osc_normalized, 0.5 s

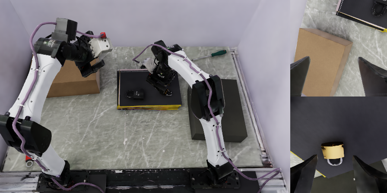R 413 -120 78, 9 15 -99, 85 -52 0, 61. L 399 183 295, 52 -47 -71, -85 -36 -38, 83. Camera -186 5 971, 52 -3 -85, -2 -100 2

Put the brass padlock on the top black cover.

[-0.119, -0.247, 0.490, 0.129, -0.203, -0.101, -0.43, 0.000, 0.000, 0.000, 0.000, 0.000, 0.000, -0.94]
